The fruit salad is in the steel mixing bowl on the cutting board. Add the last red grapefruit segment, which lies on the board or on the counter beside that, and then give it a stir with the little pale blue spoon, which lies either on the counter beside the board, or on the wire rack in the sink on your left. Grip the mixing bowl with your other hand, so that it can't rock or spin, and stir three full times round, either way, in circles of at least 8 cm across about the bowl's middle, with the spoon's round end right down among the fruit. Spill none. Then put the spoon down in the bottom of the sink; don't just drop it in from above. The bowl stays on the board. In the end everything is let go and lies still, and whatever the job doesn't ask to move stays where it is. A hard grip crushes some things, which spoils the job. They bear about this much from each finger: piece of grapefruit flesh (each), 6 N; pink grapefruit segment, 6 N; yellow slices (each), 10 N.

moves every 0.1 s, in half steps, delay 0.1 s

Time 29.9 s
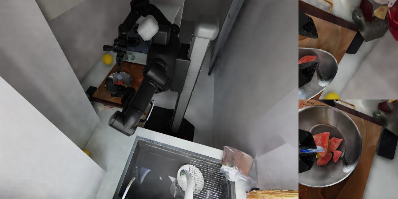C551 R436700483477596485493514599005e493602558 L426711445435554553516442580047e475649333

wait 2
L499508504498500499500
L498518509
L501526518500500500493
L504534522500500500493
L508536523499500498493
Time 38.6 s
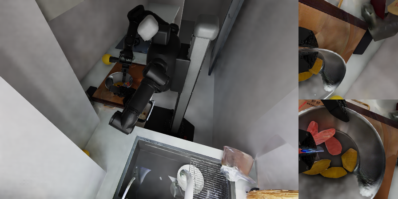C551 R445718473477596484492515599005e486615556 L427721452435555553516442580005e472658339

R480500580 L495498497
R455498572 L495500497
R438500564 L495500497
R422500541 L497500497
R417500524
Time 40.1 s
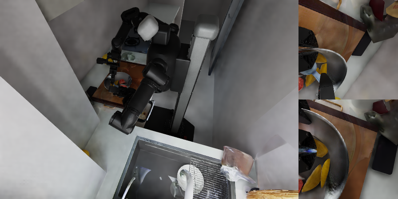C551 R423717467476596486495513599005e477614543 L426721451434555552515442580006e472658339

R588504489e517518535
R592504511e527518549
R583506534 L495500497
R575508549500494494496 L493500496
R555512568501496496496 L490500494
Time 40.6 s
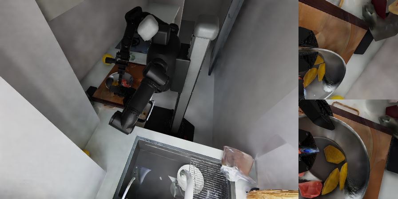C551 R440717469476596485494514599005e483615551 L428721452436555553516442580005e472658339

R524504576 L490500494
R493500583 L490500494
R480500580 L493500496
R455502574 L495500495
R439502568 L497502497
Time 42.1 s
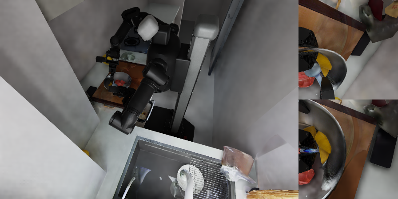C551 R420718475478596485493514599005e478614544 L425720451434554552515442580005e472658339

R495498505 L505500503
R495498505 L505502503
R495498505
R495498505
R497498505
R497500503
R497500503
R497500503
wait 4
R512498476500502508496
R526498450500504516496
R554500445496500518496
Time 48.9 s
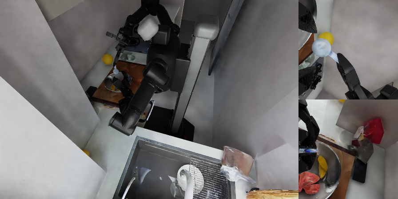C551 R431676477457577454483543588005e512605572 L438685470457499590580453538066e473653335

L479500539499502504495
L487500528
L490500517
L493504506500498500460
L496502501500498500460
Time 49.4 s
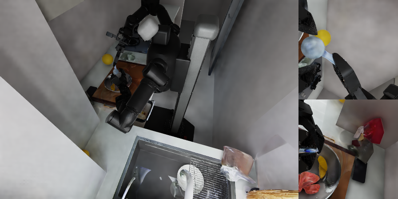C551 R431676477457577454483543588005e512605572 L434685477459498591582456536060e469657340

L500502500500500500460
L504500501500500500460
L504500501500500500460
L504500501500502500460
L502500501
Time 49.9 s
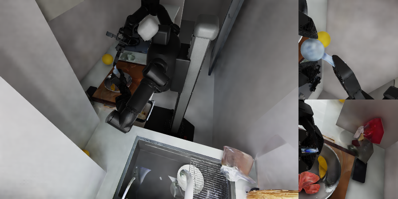C551 R431676477457577454483543589005e512605572 L433686477457498590582456537045e469657341

hold
hold
hold
R500500500500500500524
R500500500500500500524
R500500500500500500519
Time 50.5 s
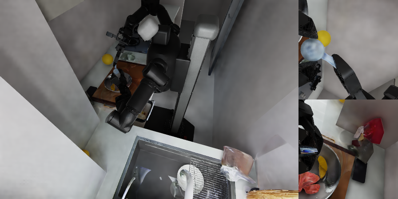C551 R431676477457577454483543588014e512605572 L434686477459498591582456536045e469657341

R500500500500500500508
hold
hold
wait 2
R508486508
R517472518
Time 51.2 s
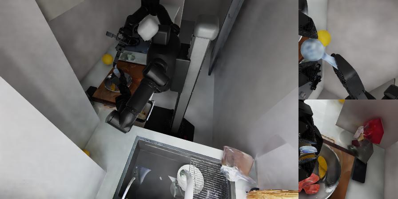C551 R432676478457577454483543588028e513605572 L434685477459498591582456536045e469657340

R527448532500500500506
R535432540500500500506
R523442531499502502506 L506508482491500496490
R513462519 L513518463484500494490
R510486508 L529534422466500488490
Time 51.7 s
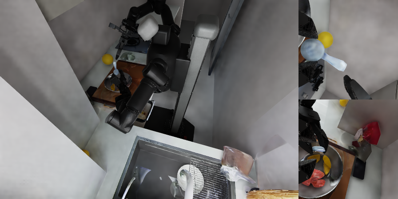C551 R438664485457577453483544588034e523604575 L434687475458502591581457538045e471653338

R503494503 L539552388450502482490
L537550366443502482490
L534548361443502482490
L520540356442502482490
L511536354442502482490
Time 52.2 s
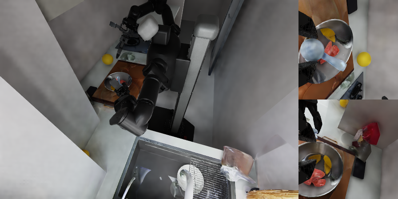C551 R439663485457577453483544588035e524604576 L444702444465551579575464556045e489626323

L497526354443502486490
L490526352440504485490e533474500
L483524349440504485490e502498499
L478518353443502486490
L495518355442502484490
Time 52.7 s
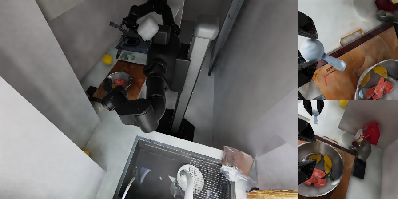C551 R439663486457577453483544588035e524604576 L446712404481590540572485568045e501614322

L511520354442504482490
L534518361464492489490
L548516367485480500490
L578514357490476503490
L595512367492476500490e659446522
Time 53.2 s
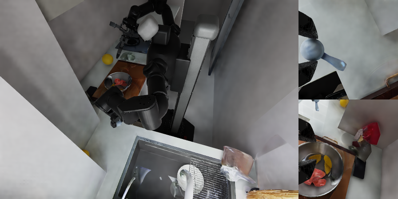C551 R439663486457577453483544588035e524604576 L451717367487599506566504575045e507608323

L609514378494474500490e655460538
L610518390494474502490
L603518411498456509490
L585516432502438516490
L575518441505430519490
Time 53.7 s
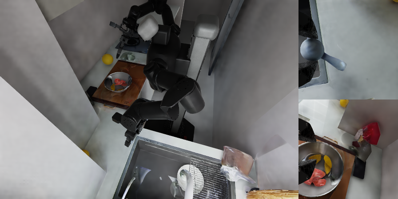C551 R439663486457577453483544588035e524604576 L474720339480598497541512591045e544599335

L574518443506430521490
L574520443504430524490e608536587
L575522447504428524490
L570528451504428524490
L564532452504430524490
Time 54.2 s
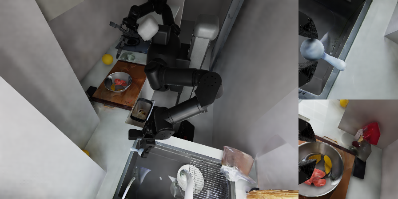C551 R439663486457577453483544588035e524604576 L490724325467593484484511598045e569605353

L553538457504430524490e536540550
L545544457504430524490e523538533
L542582454503458512490
L537616443503484503490
L509638448e469594436
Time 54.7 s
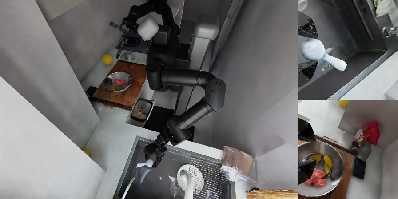C551 R439663486457577453483544588035e524604576 L503738310464586465432501573045e578621363

L492646453e453600430
L482652463
L482652461
L481632466
L482614470
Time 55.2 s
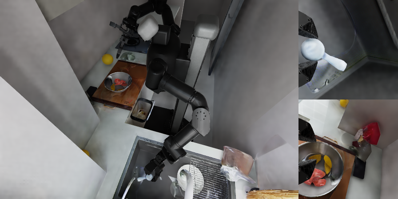C551 R439663486457577453483544588035e524604576 L502774297464587465431500573045e567648351

L488580478
L492554486
L496530491
L495518495
L498508499
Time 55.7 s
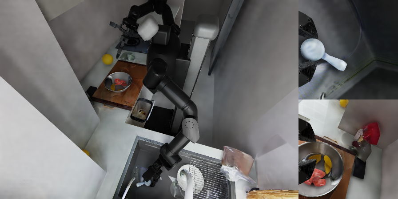C551 R439663486457577453483544588035e524604576 L499790293464587466431500572045e558662349

hold
hold
hold
L500500500500500500518
L500500500501500502518
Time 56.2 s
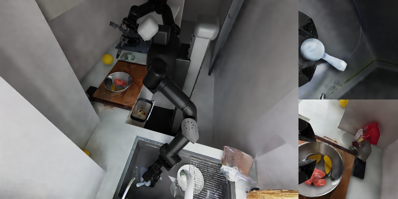C551 R439663486457577453483544588035e524604576 L499791293464587466431500572045e557663349

L502494501501500502516
L507490504500498500507
L513474511
L517462516
L520432522
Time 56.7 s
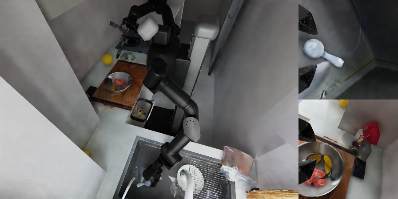C551 R439663486457577453483544588035e524604576 L500787294463586465431500572062e560659350

L520408528
L518392530e544394501
L519390532e535386501
L518402528
L515416525
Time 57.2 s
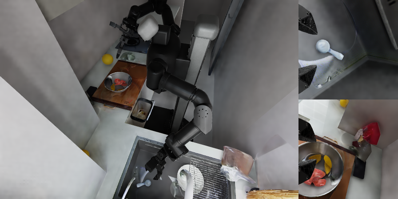C551 R439663486457577453483544588035e524604576 L504764302463587466431499572062e570638351

L508442516
L506464509e495450489
L503484503e490466484
L505496505
L503500503
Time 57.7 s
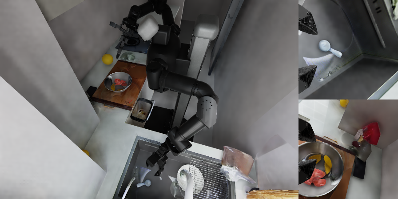C551 R439663486457577453483544588035e524604576 L506754304463586465431500572062e571626351

hold
hold
hold
hold
hold
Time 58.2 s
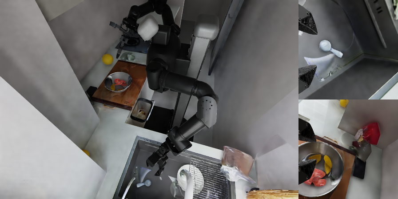C551 R439663486457577453483544588035e524604576 L506754305464586465431500572062e571626351

hold
hold
hold
hold
hold
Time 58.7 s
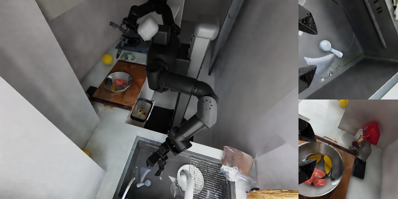C551 R439663486457577453483544588035e524604576 L506754305464586465431500572062e571625351

hold
hold
hold
hold
hold
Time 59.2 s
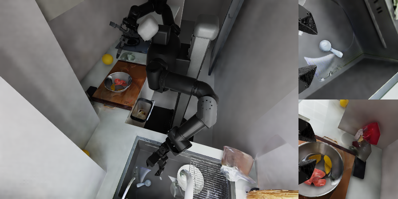C551 R439663486457577453483544588035e524604576 L506754305464586465431500572062e571625351

done
